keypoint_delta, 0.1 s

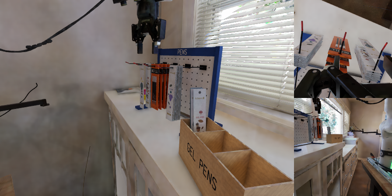R 0 -2 588, -2 100 -3, -70 0 71, 71. Camera 272, 0 27 96, 100 0 0

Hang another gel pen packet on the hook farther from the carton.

R497502452511498506492502468
